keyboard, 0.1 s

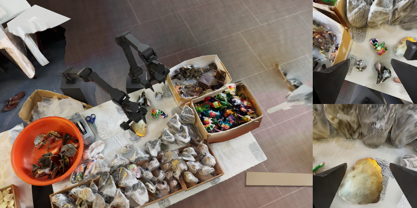R -111 1482 607, 46 75 -48, -71 -2 -70, 86. L 6 1343 814, 28 90 -32, -76 1 -65, 81. Camera 1558, 0 89 46, 100 1 0

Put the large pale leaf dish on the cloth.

R> a12 r13 w4 x1
